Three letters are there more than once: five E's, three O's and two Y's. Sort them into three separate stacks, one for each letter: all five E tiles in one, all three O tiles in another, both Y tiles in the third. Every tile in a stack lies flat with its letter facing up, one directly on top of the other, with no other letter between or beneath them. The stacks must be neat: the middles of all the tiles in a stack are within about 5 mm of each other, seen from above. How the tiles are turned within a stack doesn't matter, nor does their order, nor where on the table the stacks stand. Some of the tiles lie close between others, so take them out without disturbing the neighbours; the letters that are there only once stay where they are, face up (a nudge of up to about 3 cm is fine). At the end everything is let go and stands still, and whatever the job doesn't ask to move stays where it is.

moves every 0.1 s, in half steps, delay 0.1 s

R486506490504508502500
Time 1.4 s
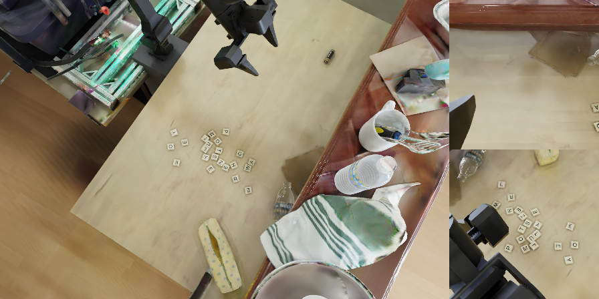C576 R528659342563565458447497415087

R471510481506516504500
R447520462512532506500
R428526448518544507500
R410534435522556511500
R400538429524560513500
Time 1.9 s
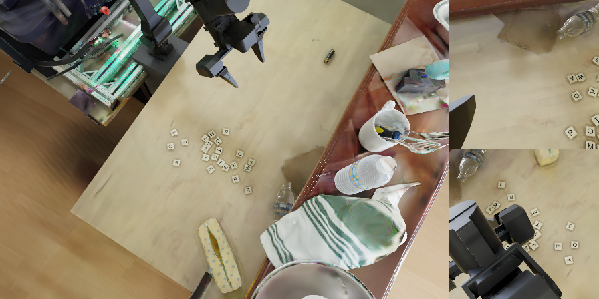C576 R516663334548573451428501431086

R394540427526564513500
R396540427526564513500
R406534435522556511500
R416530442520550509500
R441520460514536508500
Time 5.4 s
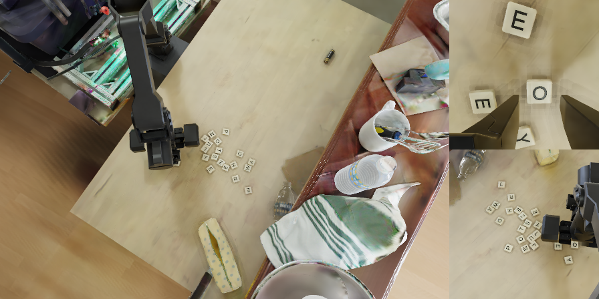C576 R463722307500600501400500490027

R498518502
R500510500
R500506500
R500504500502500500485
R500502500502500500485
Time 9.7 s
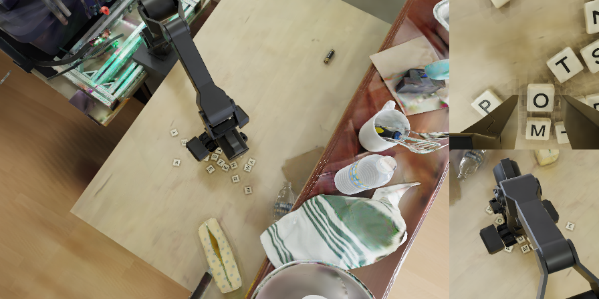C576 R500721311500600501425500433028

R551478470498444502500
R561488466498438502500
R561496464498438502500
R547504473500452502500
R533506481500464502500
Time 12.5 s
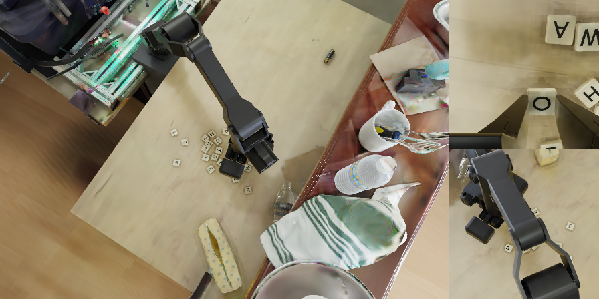C576 R514720304499600500461500408015

R431482542502554500500
R431492542502554498500
R447502534502542498500
R463506523500530498500
R482506513500512500500
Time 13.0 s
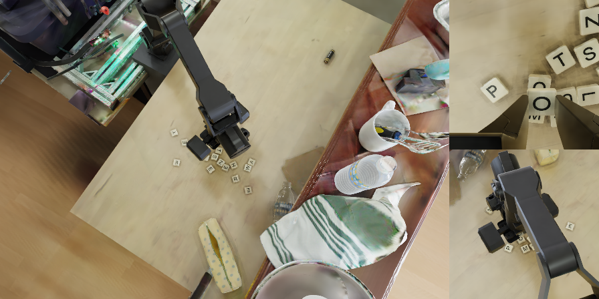C576 R499716312500600501427500432015

R494502504
hold
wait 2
R502510496
R506522492500502500500
R508528492
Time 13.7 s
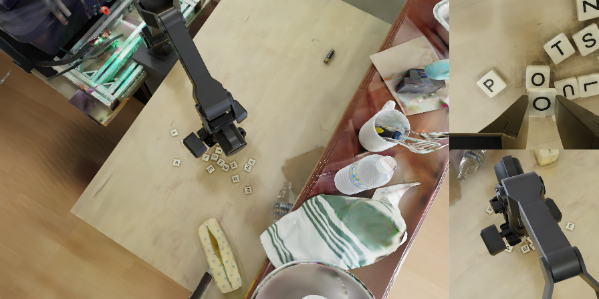C576 R498718313500600500425500434015

R506528494
R502520498
R502512500
R500506500500502500514
R500504500500502500514
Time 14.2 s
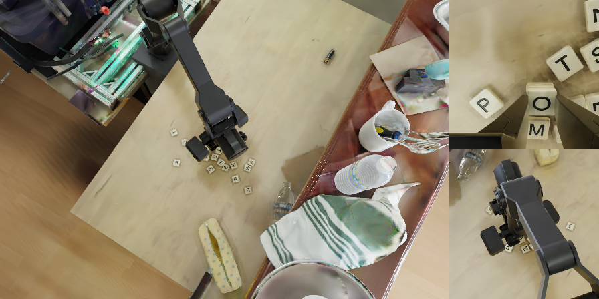C576 R499723312500600500424500435018

R500502500500500500507
hold
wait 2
R498494502
R500486500
R482478505500506500500
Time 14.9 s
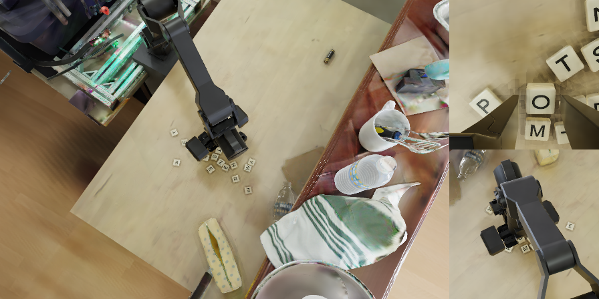C576 R499722312500600501424500435027

R462472507500512500500
R420478514500520500500
R393486521500526500500
R381498524500530500500
R383504524500530500500
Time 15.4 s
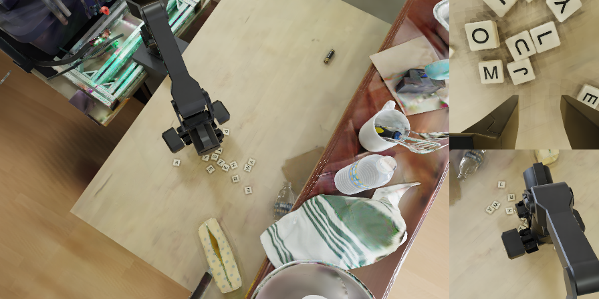C576 R482718315500600501414500448027

R409510519500522502500
R434512514500516502500
R472506505500506500500
R490502500
hold
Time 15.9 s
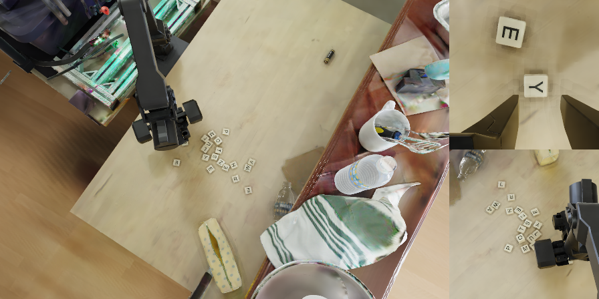C576 R465719319499600501408500462027

hold
hold
R500510500
R500520498
R500528500
R500526500
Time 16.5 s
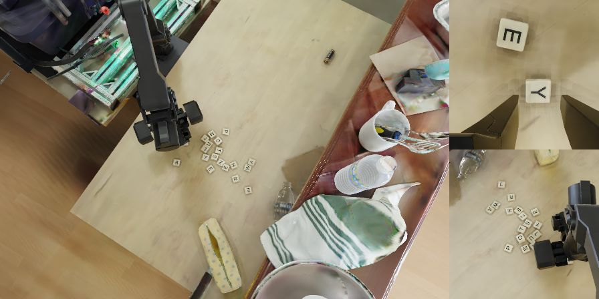C576 R465722319499600501408500461027

R500520500
R500512500
R500506502500500500485
R500504502500500500485
R500502500498500500495
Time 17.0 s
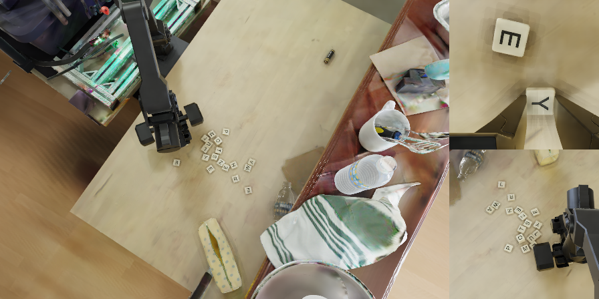C576 R465725319499600501408500461016

R500500500
hold
hold
hold
R502494500
R500486500
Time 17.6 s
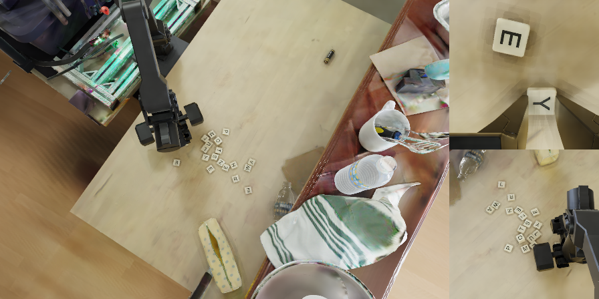C576 R465725319500600500408500461015

R512472492500514498500
R522460483500526498500
R555460462500550498500
R580466446502564496500
R594478437500572496500
